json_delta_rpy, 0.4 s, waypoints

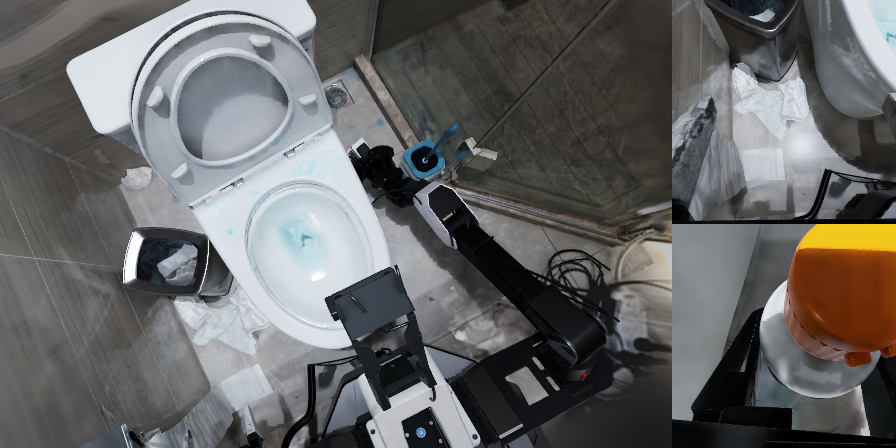R 597 -189 185, 77 19 -62, 24 -97 1, 49. L 137 321 569, 82 -1 -57, -2 -100 -1, 101. Camera 245 38 1352, 16 -8 -98, -43 -90 0

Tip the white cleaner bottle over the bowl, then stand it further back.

{"right": {"position": {"x": 0.4, "y": -1.0, "z": -7.1}, "rotation": {"roll": 0.2, "pitch": -0.1, "yaw": -0.6}, "grip": 0.77}, "left": {"position": {"x": 0.0, "y": 0.0, "z": -0.1}}}
